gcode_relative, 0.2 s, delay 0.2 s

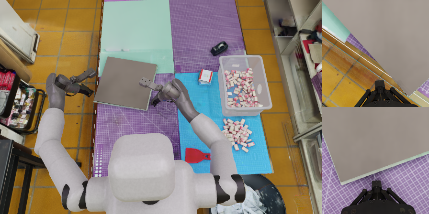R 505 3 17, 23 38 -90, 86 -51 0, 0. L 578 349 16, 28 -33 -90, -77 -64 0, 0. Camera -47 -38 1233, 39 0 -92, -4 -100 -2

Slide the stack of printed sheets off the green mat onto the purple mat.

T1 G91 G1 X0.0 Y9.9 Z4.4 A0.8 B-0.6 C0.4 S0.0
T2 G91 G1 X-0.9 Y-13.5 Z0.7 A-0.9 B0.1 C-0.5 S0.0
